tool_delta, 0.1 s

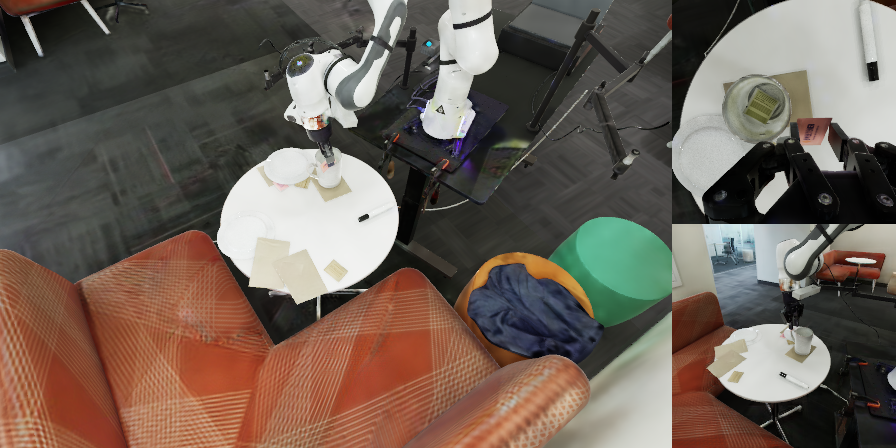R -29 848 822, 18 98 7, 30 1 -96, 32. Camera 1027, -1 83 56, 100 1 0

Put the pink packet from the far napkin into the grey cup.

R514467484501510487468
